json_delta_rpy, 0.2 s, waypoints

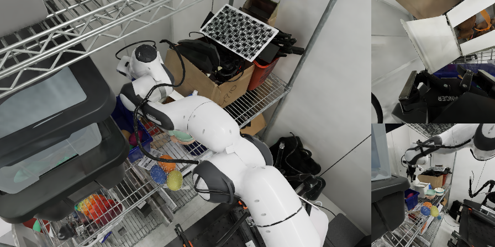R 901 -7 198, 40 2 -92, -91 15 -39, 88. Camera 181 236 1098, 44 -30 -85, -56 -83 1

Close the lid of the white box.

{"arm": {"position": {"x": -6.1, "y": -0.6, "z": 1.3}, "rotation": {"roll": 0.4, "pitch": 1.1, "yaw": 0.0}}}
